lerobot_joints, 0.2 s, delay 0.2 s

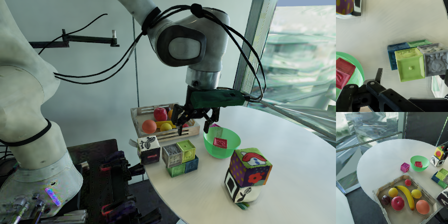R joints -14 -7 4 -145 2 136 -93, 435 -67 176, -3 1 -100, -99 13 3, 88. Camera 189 -449 493, 33 82 -47, 93 -36 4
{"j1.pos": -13.6, "j2.pos": -7.3, "j3.pos": 4.4, "j4.pos": -144.8, "j5.pos": 1.9, "j6.pos": 135.7, "j7.pos": -92.8, "grip.pos": 100}

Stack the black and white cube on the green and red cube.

{"j1.pos": -4.8, "j2.pos": -21.4, "j3.pos": 11.2, "j4.pos": -165.6, "j5.pos": 7.5, "j6.pos": 144.5, "j7.pos": -86.8, "grip.pos": 100}
